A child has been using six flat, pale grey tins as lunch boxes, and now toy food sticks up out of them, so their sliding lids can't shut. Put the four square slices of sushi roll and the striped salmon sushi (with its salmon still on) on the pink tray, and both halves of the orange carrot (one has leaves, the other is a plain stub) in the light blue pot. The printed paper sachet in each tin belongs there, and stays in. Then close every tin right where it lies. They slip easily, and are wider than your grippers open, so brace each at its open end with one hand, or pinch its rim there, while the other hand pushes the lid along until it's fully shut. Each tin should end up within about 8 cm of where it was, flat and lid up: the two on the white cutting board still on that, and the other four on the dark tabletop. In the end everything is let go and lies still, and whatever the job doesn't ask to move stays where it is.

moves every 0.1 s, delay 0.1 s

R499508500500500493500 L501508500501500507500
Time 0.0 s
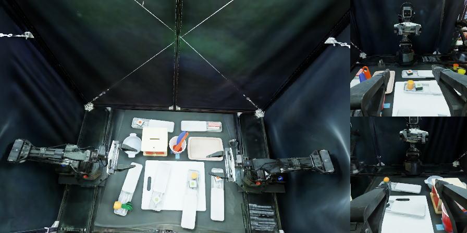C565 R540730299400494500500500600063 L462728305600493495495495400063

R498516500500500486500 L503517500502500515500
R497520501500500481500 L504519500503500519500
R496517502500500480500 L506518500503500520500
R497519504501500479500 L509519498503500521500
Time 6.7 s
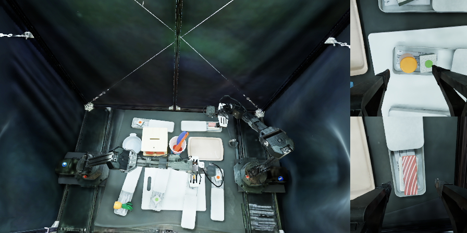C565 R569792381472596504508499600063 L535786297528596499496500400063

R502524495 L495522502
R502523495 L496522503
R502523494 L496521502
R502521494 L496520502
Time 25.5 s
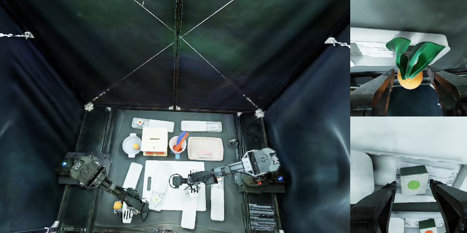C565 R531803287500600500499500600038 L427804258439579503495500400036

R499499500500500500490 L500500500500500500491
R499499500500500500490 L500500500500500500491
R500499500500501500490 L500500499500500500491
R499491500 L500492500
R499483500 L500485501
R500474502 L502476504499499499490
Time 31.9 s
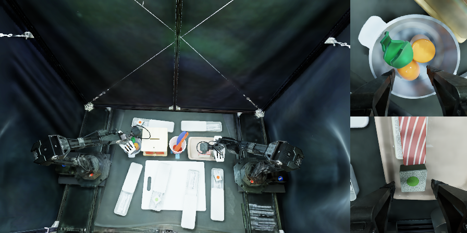C565 R570806333500600501502499600051 L436801341512599512567501426047

R498475499 L503474502501501498500
R496469500 L506467504501502497500
R495471493501498503500 L510465508503509495500
R494475486501497504500 L514464512505515493500
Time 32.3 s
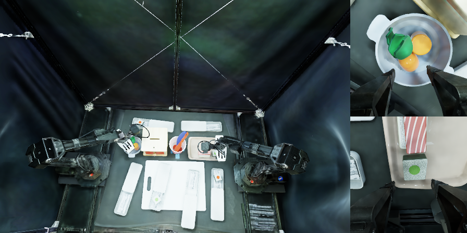C565 R571799331501600500502500600051 L436794341512599511566500425047

R494482482501496504500 L516469516507518491500
R495488480500495504500 L516474518507518490500
R497493479500495503500 L515480520506518489500
R499496478500496503500 L515483521505518488500
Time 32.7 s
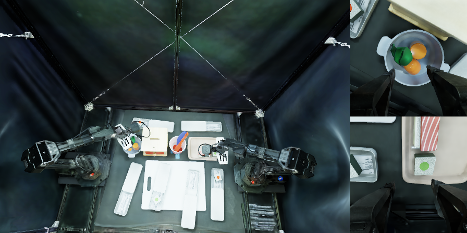C565 R570794325497600501497499600051 L440785346524596513547500412047

R499497478500496503500 L514489524505518488500
R499497479499495503500 L512494525504517488500
R498497479499495503500 L511498527503517488500
R498497479499496503500 L510498529502517488500
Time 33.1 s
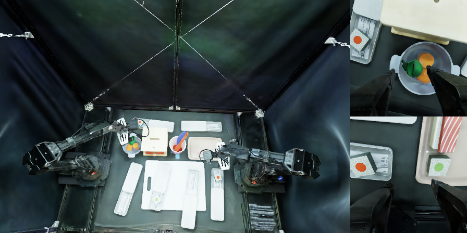C565 R570793318495600500491499600051 L443783353539592509523500403047

R498497479500496503500 L509500530501517488500
R499497479500496503500 L509500531501517488500
R499497479500495503500 L509502531500516488500
R499498479499495502500 L509502530499516487500
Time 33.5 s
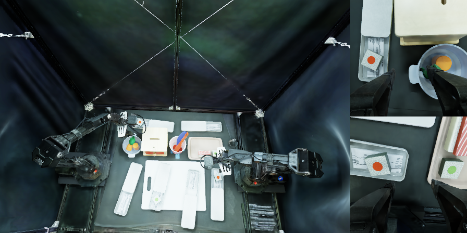C565 R569792310491600500486499599051 L445785364552585498496500400047

R499498479499495502500 L509502530498517487500
R499498478499495503500 L509502530498518487500
R499498479500495503500 L510502528498518488500
R499498480500496502500 L509502525497516489500
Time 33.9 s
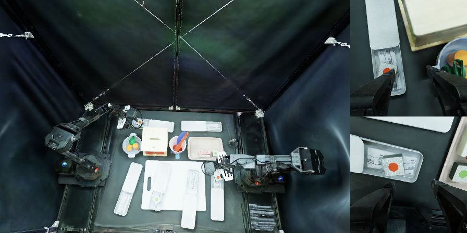C565 R569792304489599498481499598051 L447788372560578485476499403047

R499499485500497502500 L508500519498512491500
R499502489499497502500 L507501515499508493500
R499504492 L506503511499506495500
R499505494 L506502510500505496500
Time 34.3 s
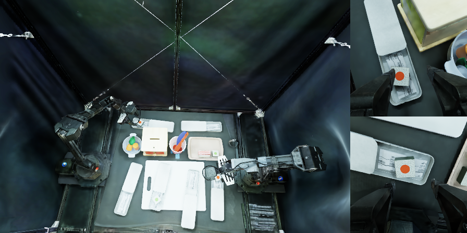C565 R569792299487599498478499598051 L448790378563573473463498407047

R499505494 L505501509500505496500
R499505495500499500500 L505500508501505495500
R499506495 L504500508500504496500
R499505495500498501500 L504500508500504496500
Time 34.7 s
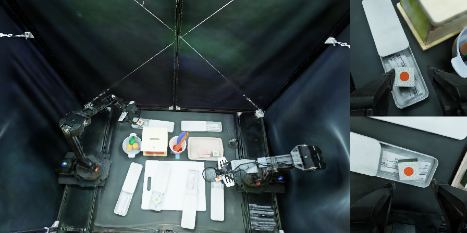C565 R569793297486599497477500597051 L449793380564570468458497409047

R499505496 L504499507501503496500
R500503497 L504497505501502497500
R500501498 L504495503
L504493503
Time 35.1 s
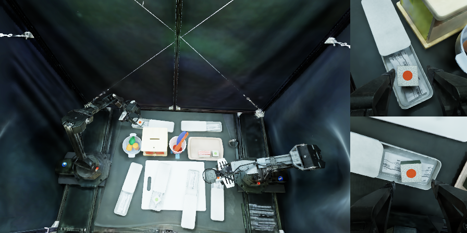C565 R569795296486599497476499597051 L449795381564569466455497411047

L503493503
L503493503
L504494503
L503495502
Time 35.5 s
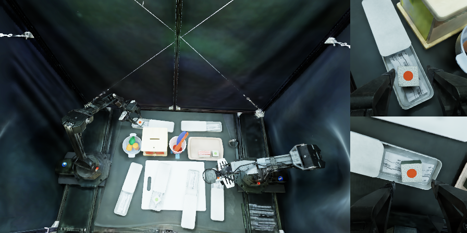C565 R569795296486599497476499597051 L450794382564569466455497411047

L502497501
L501497500
L501498500
hold
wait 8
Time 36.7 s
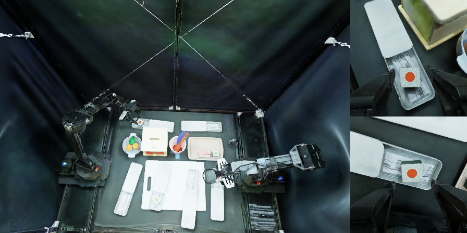C565 R569795296486599497476499597051 L450793382565568466455499411047

hold
R499508500500500500508 L499507501501502500513
R499514501500500500508 L499515501500504500513
R500513501500500500505 L499516501500503500508
R501512500 L499517501
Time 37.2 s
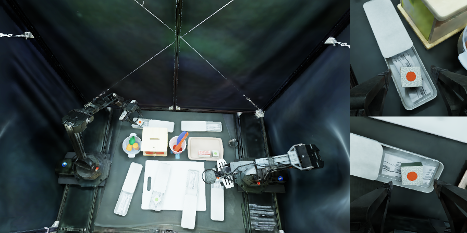C565 R568797296486599497476499597059 L450795382565568466453500412059

R501512500 L499517501
R501512500 L499517500
R501510501 L499516499
R501509500 L500515498
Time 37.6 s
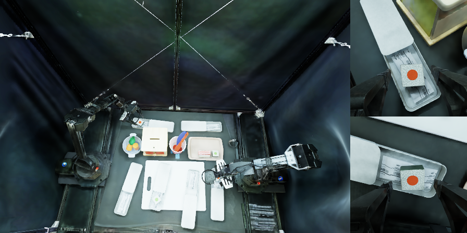C565 R568801296485599497476499597059 L450798383564568465452501413060

R501509500 L499516498
R502509500 L499515498
R501508500 L498515496
R501505500 L498511496
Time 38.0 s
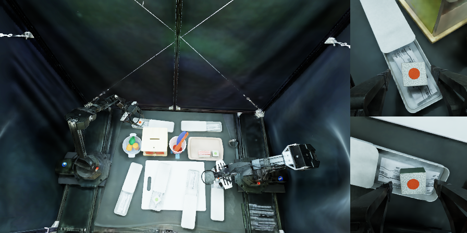C565 R568804296485599497476499597059 L450801383565568466452502412060

R501502500 L498509496497500501500
R502501500 L498508496497500501500
L498508496497500501500
R502501500 L498507496
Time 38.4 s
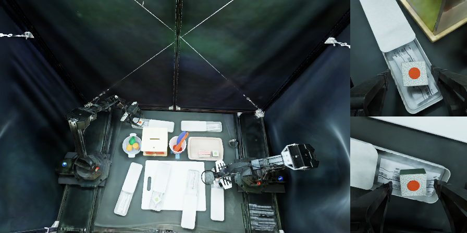C565 R568805296485599497476499597059 L450802383565568466452502412060

L499506496
L498505497
L499503497
L499502498
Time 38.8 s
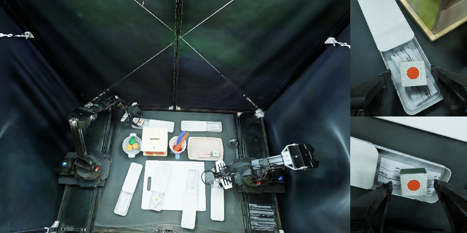C565 R568805296486599497476499597059 L450803383564568464451500413060

hold
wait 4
L500500500500499500466
L500500500500499500466
L500499501500500500479
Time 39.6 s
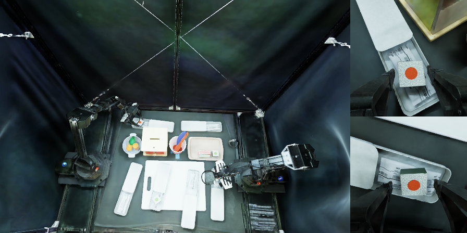C565 R568805296486599497476499597059 L450804382564568464452499413038

L500500501500500500489
L500499501500500500489
L500499502501500500489
L500492501
L500484501
L500473499
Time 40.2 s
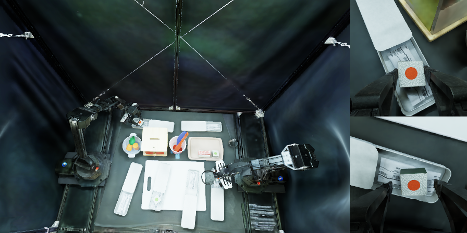C565 R568805296486599497476499597059 L450803382564568464452498412038

L500465498
L499456490
L498450483
L497445474
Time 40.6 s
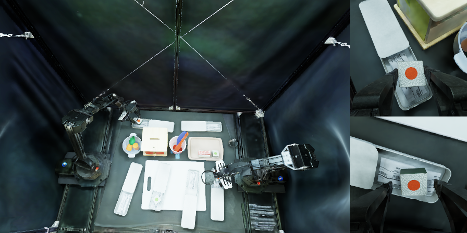C565 R568805296486599497476499597059 L449792380564568464453498412038

L496444469
L498443465
L500444463
L505445461
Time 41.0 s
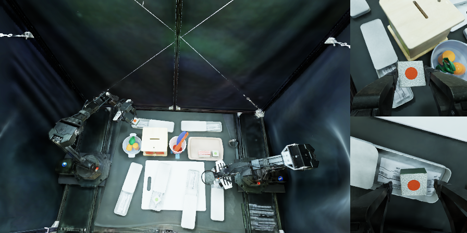C565 R568805296486599497476499597059 L447772370564568465453499412038

L508447460
L516450459500502499490
L522453459
L528463466
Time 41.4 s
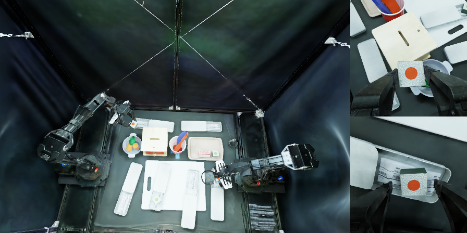C565 R568805296486599497476499597059 L450754357564569465453498412038

L531469474502502498490
L533474478501501498490
L524482487
L527487489502500497490
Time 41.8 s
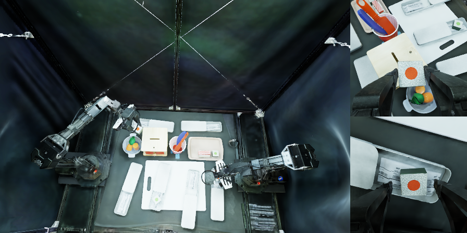C565 R568805296486599497476499597059 L459745346563568463452497412038

L533489489502500497490
L541489485
L531492490
L532496493
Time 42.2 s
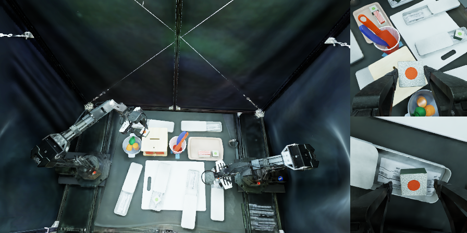C565 R568805296486599497476499597059 L470742340564568463451499413038

L536499495
L544500491
L533499493
L533501495500499499490
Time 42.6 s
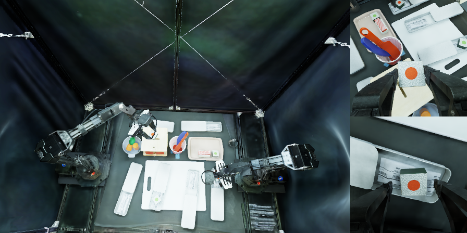C565 R568805296486599497476499597059 L481743337564568463451498413038

L537501496
L544503493
L533502494
L533502495501500498490
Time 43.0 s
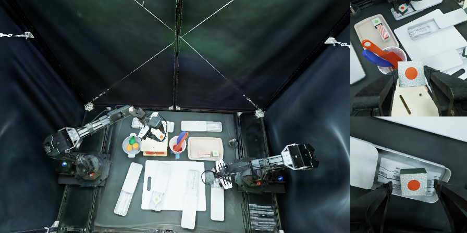C565 R568805296486599497476499597059 L491745335564568464453497412038

L537503497501498497490
L544506495501498498490
L533502494
L533502496
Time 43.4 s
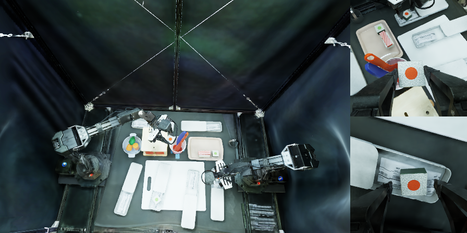C565 R568805296486599497476499597059 L502747333565567465454497411038

L538503498502499497490
L543506496501498498490
L532502495
L533502495501499498490
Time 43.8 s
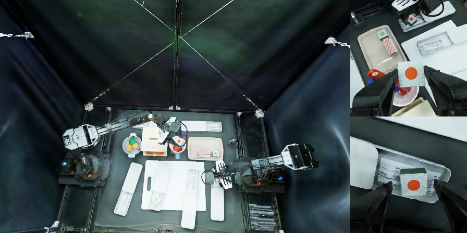C565 R568805296486599497476499597059 L513751331565567465456497410038

L538503498502497497490
L543505497502497497490
L532501496502499497490
L532501497502498497490
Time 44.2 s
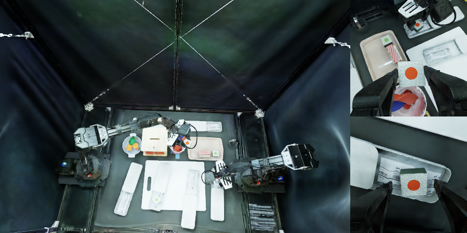C565 R568805296486599497476499597059 L524755330566567468458497409038

L536502499501496497490
L542505499501496497490
L531500496502498497490
L531501497502497497490
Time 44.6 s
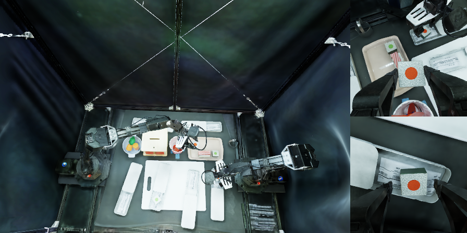C565 R568805296486599497476499597059 L536760330567568470462497407038

L536502499502495497490
L542506500502494497490
L530500498502496496490
L530501500503495496490
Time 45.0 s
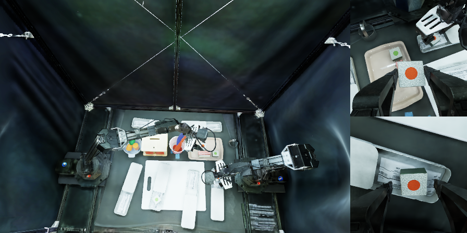C565 R568805296486599497476499597059 L547765329569568475469497405038

L534503503502491497490
L540507504502489497490
L528501500503494496490
L526502503503490496490
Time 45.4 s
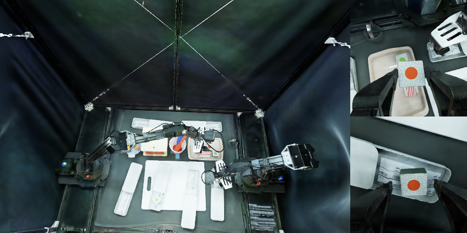C565 R568805296486599497476499597059 L556770331571569482479497402038

L529505509503484496490
L524501506503488496490
L519501507504487496490
L516502510504483496490
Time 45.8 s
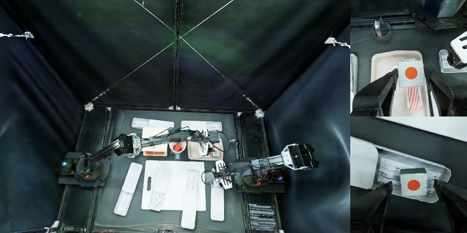C565 R568805296486599497476499597059 L563778334572569496498497400038

L513506513504480497490
L509505513504480497490
L504503514504480497490
L501502516504480497490
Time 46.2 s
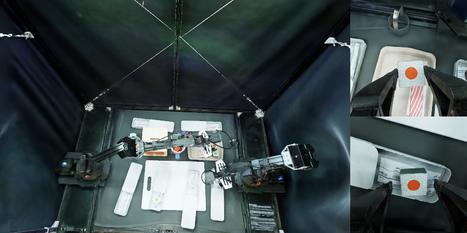C565 R568805296486599497476499597059 L565786339569570517526497403038

L498503516505480497490
L494506516505480498490
L491509514504481499490
L490511515504481500490
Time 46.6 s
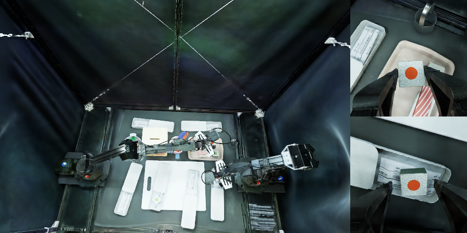C565 R568805296486599497476499597059 L563790345563570534549498413038

L491512514504484500490
L494513511503487500490
L498505507503491498490
L502501503503495498490
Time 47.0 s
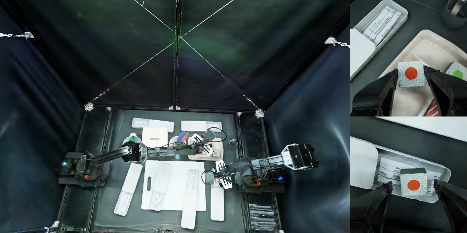C565 R568805296486599497476499597059 L557801351551571548568501427038

L505497500503499497490
L507496498503501497490
L507495498503501497490
L506493497502502497490
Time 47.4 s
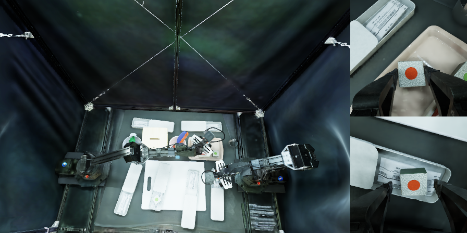C565 R568805296486599497476499597059 L557805352549571550570501429038

L507492496502502497490
L506493497502502497490
L506496497502502497490
L506496497502502498490
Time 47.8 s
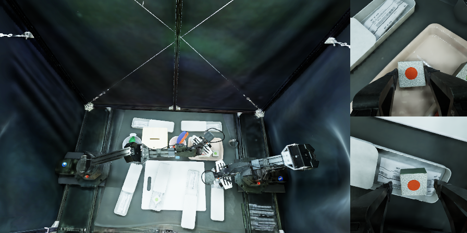C565 R568805296486599497476499597059 L558806352551570550570500429038

L505495497502502498490
L504495497
L504494496
L504495496
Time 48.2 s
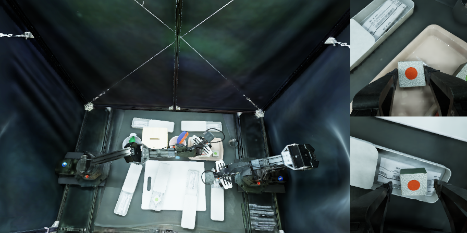C565 R568805296486599497476499597059 L558806352551569551570500429038

L503495497
L503495497
L503495497
L502495497
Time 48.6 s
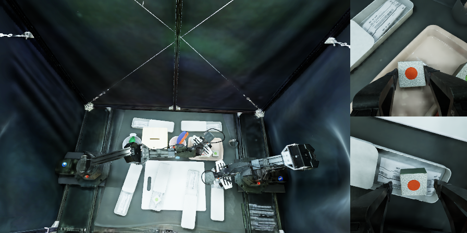C565 R568805296486599497476499597059 L558806352552569551570501428038

L502496497
L502496497
R500500500500500500467 L501495498500500499516
R500500500500500500467 L502495498500500499516
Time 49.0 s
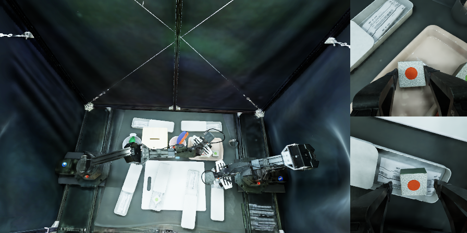C565 R568805296486599497476499597047 L558806352552569551569501428040

R500500500500500500479 L502496498500500500511
R500500500500500500489 L501495500
R501500500500500499489 L502495501
R500500500500500500489 L501496503
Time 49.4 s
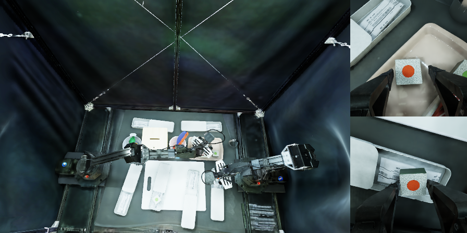C565 R569805296486599497476500597038 L558806350552569550569501428051

L501497503
R499494500 L501484502
R500488500 L500473502
R500480499 L501465499
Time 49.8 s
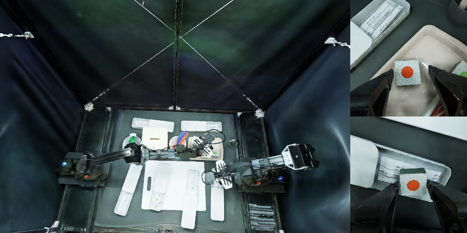C565 R569804296486599497476500597038 L558804350551569551569502428051

R499475498 L503457497500500497500
R504469493 L507460484501502495500
R510466488500501501490 L511468470501504495500
R508474488 L510478470501504496500
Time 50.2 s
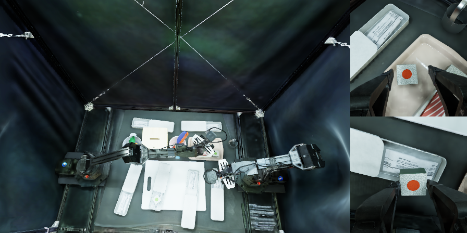C565 R571796295486599497477500597038 L559795348552569550568501427051

R508478488500501500490 L509485467500505496500
R510477487 L510485466501505495500
R513474485501502501490 L510488463501505495500
R513474486 L506491460501505496500
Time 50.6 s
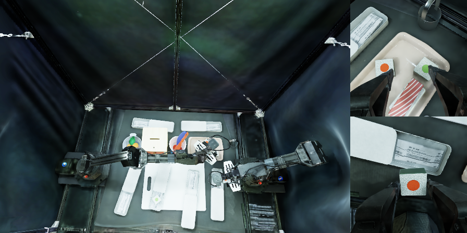C565 R576787290487599497481500598038 L563792335559566547563499422051

R513475488501501501490 L504492455500506496500
R512476490501502501490 L502490457500506496500
R508478494500502501490 L493487461500506497500
R504481499500502501490 L484483465499505498500
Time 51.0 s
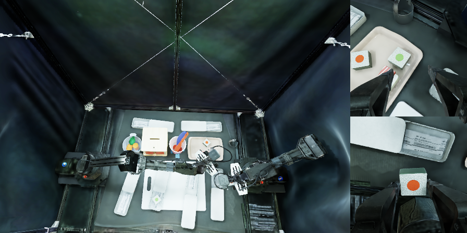C565 R582780286486599498483499599038 L563791319564564543557497418051

R501483503500503500490 L480482469499505498500
R495489510500503500490 L472480480499504500500
R491494516500504501490 L465481488499504501500
R488497518500504501490 L463479493499503502500
